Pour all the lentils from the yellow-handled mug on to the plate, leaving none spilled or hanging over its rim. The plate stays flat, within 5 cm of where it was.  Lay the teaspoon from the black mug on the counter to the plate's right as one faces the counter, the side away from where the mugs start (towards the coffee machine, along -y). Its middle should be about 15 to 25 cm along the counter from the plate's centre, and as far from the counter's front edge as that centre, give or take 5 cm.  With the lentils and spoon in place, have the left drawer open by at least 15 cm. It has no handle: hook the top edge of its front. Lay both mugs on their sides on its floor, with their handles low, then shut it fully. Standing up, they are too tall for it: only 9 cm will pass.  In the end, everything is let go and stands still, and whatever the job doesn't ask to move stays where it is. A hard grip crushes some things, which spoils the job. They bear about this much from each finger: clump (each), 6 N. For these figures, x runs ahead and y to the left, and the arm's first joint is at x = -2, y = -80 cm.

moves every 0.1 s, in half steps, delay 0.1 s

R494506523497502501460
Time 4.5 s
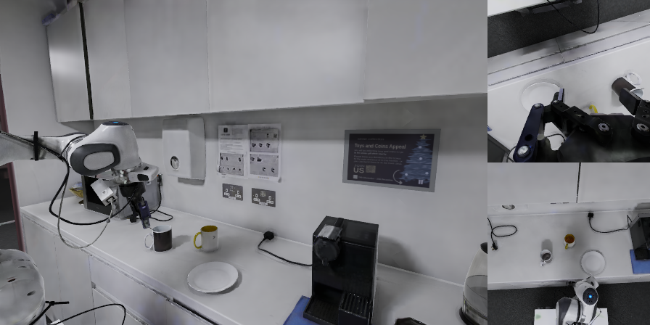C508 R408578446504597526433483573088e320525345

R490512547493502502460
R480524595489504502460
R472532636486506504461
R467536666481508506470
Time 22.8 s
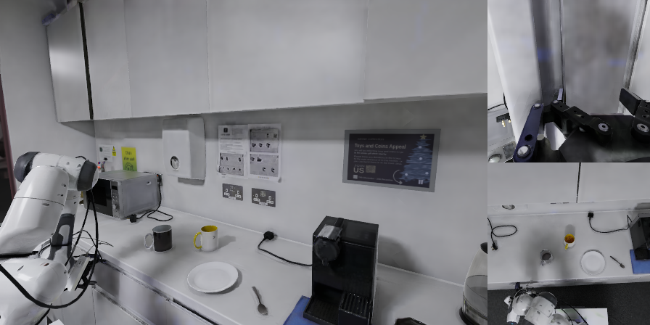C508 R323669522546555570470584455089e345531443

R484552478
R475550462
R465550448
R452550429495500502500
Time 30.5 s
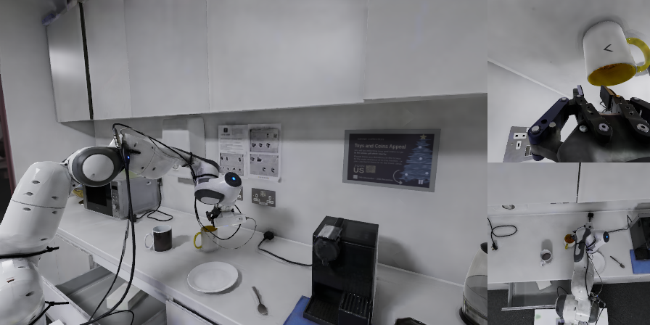C508 R462609528474574562407499463035e387523420

R496498499
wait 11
R494522504
R492544512
R491558514
R499568516
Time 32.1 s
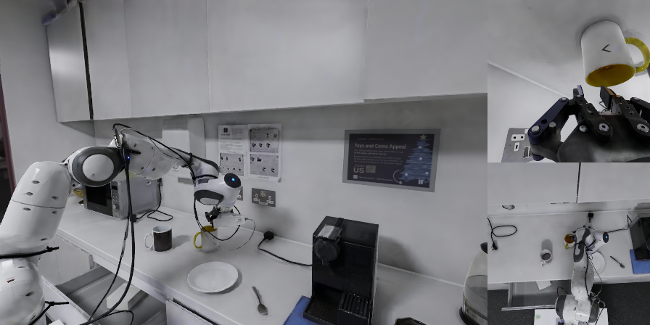C508 R460611528474574562407498462035e387523421

R506568515
R511566512
R513548511
R513532511
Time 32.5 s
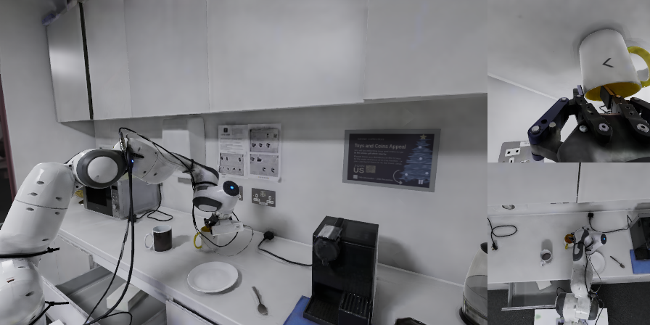C508 R459618528473574562407498463035e388525422

R513518511499502496465
R511510510501502496465
R509508510501500496469
R508508509501500498479
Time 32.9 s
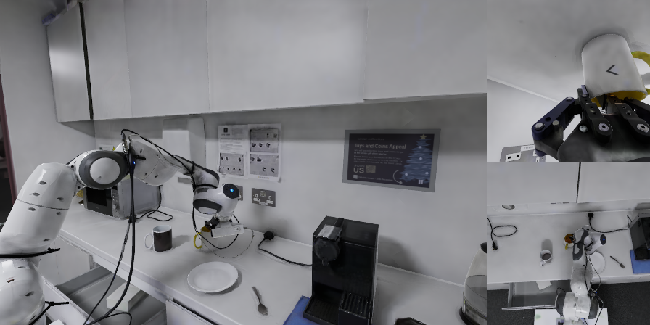C508 R460621529475574562407499463017e389526423

R502508505498498499488
R502508505498500499491
R502484505498500499491
R502462505498500499491
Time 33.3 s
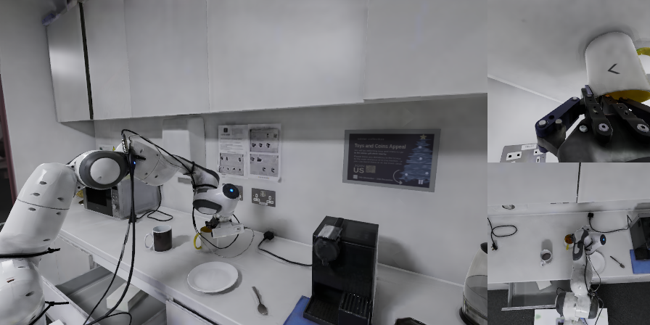C508 R460621529475574562407500463010e389526423

R504430501
R506400496
R510394470499508502491
R511396444499512504491
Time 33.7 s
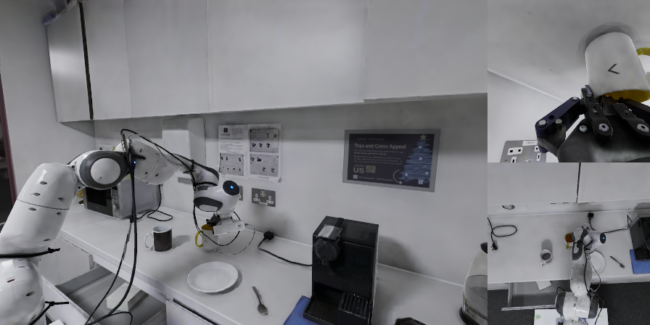C508 R462617531476574562407502463010e388525423

R515418400498520506491
R517440364498526506491
R518454337497530508491
R517460326500534506491
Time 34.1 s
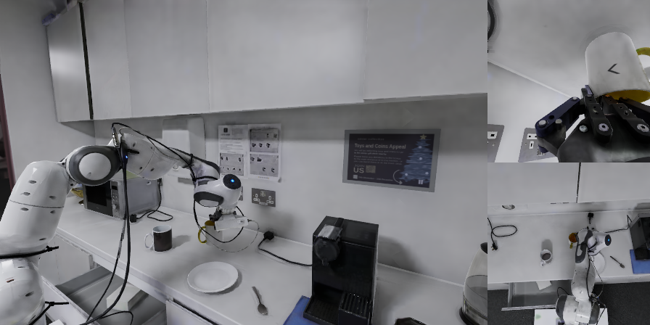C508 R468611521482575564404502471010e386521418

R515460327501536504491
R511458331503536503491
R508456336500538500491
R506456339496538494491
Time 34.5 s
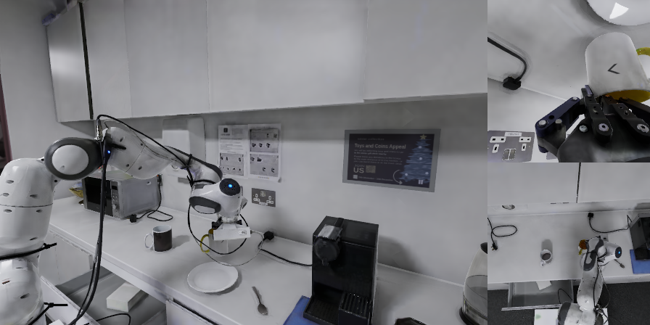C508 R476611497493577564401501488010e382516408

R504456339487540487491
R501456337478540484491
R495458340468540476491
R493458341461540472491
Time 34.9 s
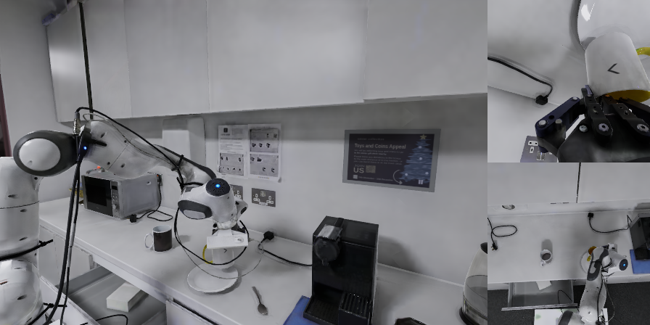C508 R483611474511582556401509506010e375511399

R489462359455536466491
R485464377453530465491
R481468401453524463491
R482472418453518463491
